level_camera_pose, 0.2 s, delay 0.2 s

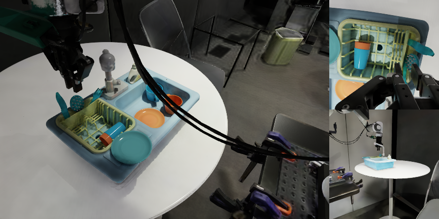R -191 322 403, 0 100 -7, -87 3 49, 17. Camera 524, 6 69 72, 100 -9 0
R452580351500600493413503549017

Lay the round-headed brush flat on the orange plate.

R449586357504600496417505556017
